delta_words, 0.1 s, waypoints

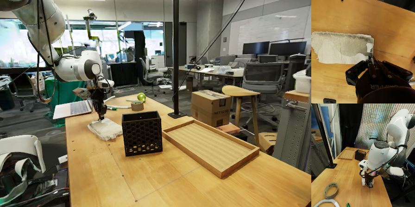R -308 332 801, 1 100 0, -68 0 74, 9. Camera 356, -2 31 95, 100 5 0

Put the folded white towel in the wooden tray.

R right 4 up 52 near 2 tipleft 1 close 9
